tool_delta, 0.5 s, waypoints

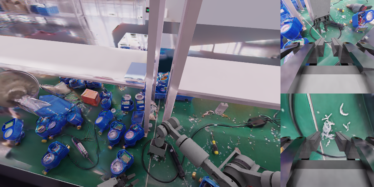R 106 919 322, 0 100 0, 93 0 -36, 38. L -27 778 172, 60 64 47, 62 -1 -78, 17. Base. Camera 954, 0 71 71, 100 -1 0

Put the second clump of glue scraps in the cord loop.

R497479519500501501498 L500500500500500500501
